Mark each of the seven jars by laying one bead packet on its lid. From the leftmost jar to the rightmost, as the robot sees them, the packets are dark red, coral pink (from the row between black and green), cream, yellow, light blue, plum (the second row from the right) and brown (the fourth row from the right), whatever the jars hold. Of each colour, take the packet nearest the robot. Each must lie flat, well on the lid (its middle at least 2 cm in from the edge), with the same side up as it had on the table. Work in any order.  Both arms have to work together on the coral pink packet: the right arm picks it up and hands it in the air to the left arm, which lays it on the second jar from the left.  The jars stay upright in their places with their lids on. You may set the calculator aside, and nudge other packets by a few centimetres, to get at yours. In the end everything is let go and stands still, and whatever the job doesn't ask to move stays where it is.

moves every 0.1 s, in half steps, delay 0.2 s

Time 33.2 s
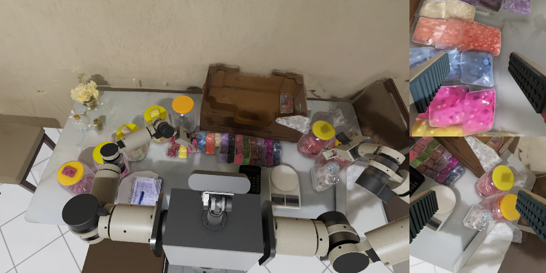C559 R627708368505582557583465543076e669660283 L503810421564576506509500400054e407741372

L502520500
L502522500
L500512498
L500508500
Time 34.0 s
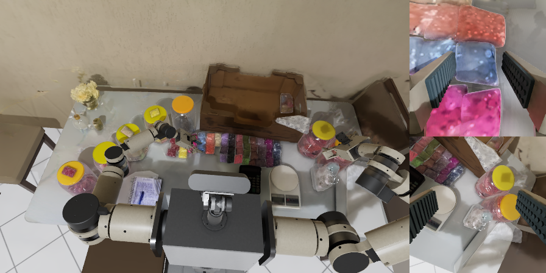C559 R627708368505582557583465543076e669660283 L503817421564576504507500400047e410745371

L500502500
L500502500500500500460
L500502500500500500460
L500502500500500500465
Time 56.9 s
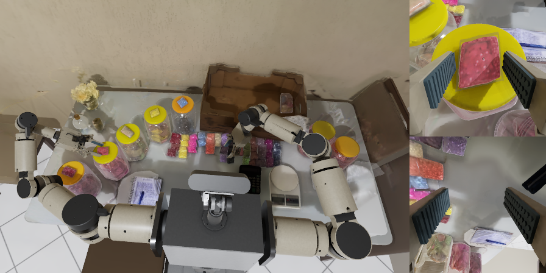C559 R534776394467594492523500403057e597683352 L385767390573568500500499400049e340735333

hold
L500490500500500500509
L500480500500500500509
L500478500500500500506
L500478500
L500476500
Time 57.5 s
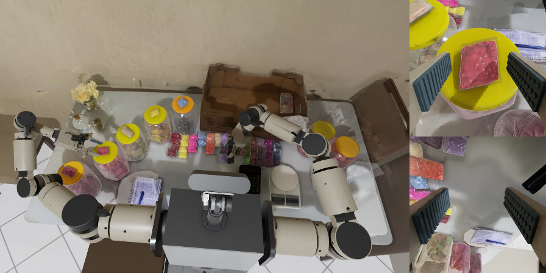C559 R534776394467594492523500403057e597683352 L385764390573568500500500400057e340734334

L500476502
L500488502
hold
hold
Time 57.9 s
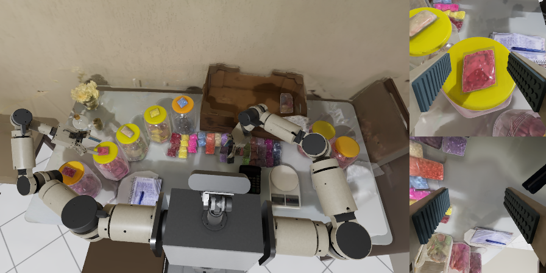C559 R534776394467594492523500403057e597683352 L385759390573568500500500400057e340732335

hold
L500468502512502495500e496492494
L498410506533508487500e489476485
L498404504535508487500e489474485
L498456502515502493500e495490492
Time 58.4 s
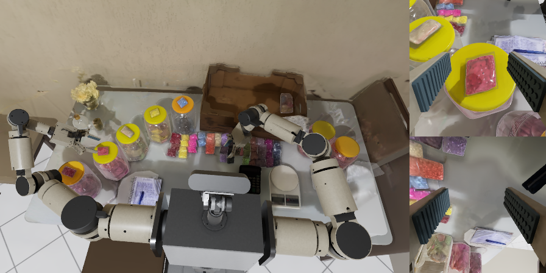C559 R534776394467594492523500403057e597683352 L385753390575566504498508400057e340731335

L498492500
hold
hold
hold
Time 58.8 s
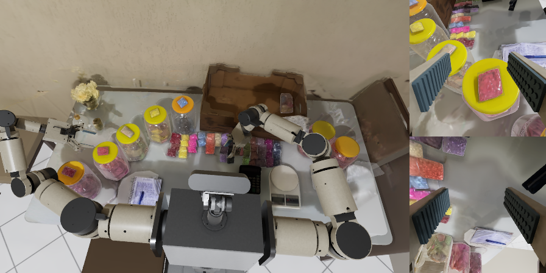C559 R534776394467594492523500403057e598683352 L385744390579561509497519402057e339729333

R512506505504498496500e504496500
R548526522513490487500e512496501
R590548543524480478500e522496502
R623560557532468469500e532494503
R645562559533456463500e539496505
R652562548531448461500e544496503
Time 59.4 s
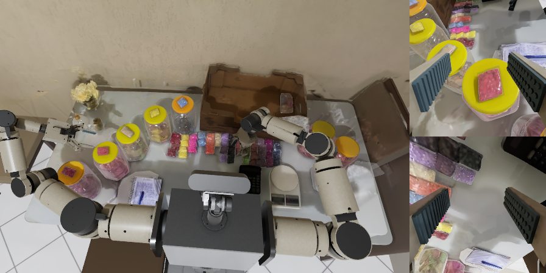C559 R552785403483598505539511409057e602682352 L385744390579561509497519402057e339729333

R645560531525440464500e546496502
R631558508515436467500e548498500
R611556483506438473500e546498500
R583552461498440480500e542498499
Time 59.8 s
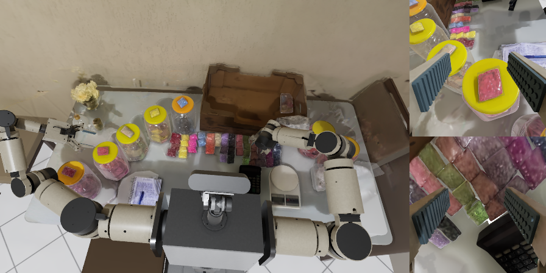C559 R584799410504597523579511440057e611682353 L385744390579561509497519402057e339729333

R562546451495450486500e536498497
R540536453493464492500e528498498
R522520468496478496500e518498497
R509508487500492500500e508498497
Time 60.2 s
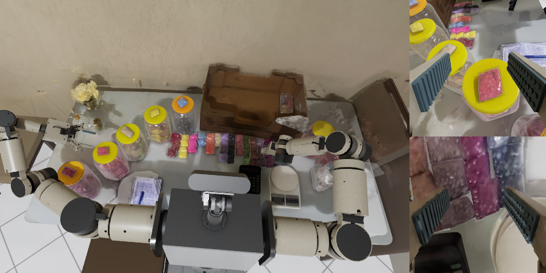C559 R597808402506597522596501472057e618682352 L385744390579561509497519402057e339729333

hold
hold
hold
hold
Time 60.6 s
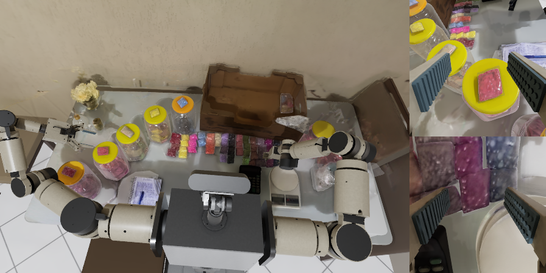C559 R599810399505597522598500479057e620682352 L385744390579561509497519402057e339729333

R498508502500500500480
R498518504498498500480
R498522504498496500486
R498522504
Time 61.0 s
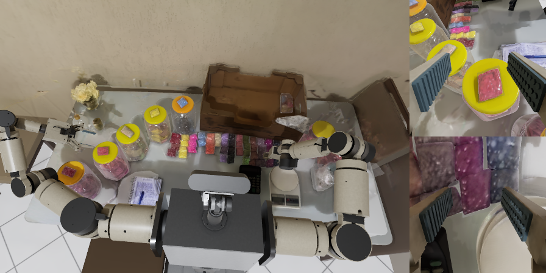C559 R599811400505597522598500479045e620682353 L385744390579561509497519402057e339729333

R500520502
R500520500
R500512498
R500508498
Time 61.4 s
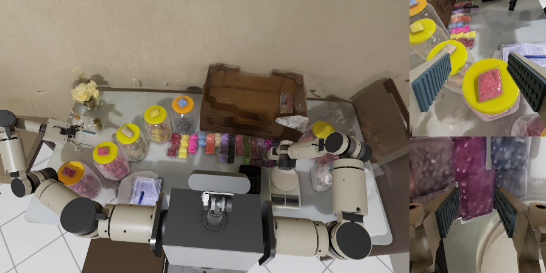C559 R599816400504598522598500481038e619686355 L385744390579561509497519402057e339729333

R500510500
R500510500
R500506500
R502504500
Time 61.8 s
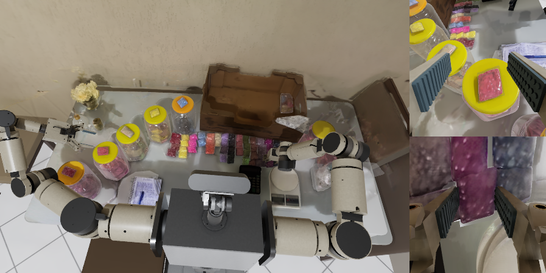C559 R599818400504598522598500481038e619687355 L385744390579561509497519402057e339729333

R502504500
R500502498500498500463
R500502498500498500463
R500500500500500500470
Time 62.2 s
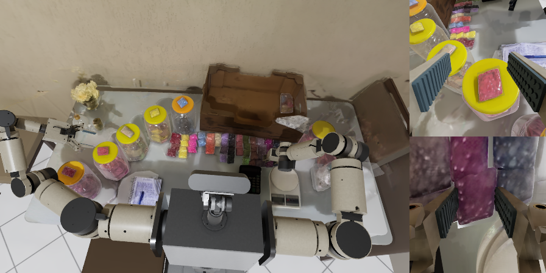C559 R599819400504597522598500481031e618688355 L385744390579561509497519402057e339729333

R500500500500500500470
R500502498500500500470
R500490500
R500478500
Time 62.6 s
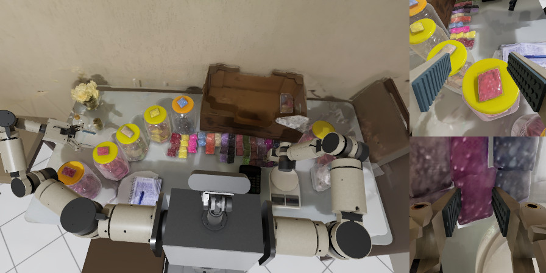C559 R599819400504597522598500481031e619688355 L385744390579561509497519402057e339729333

R500476500
R500476502
R498474502
R498474500
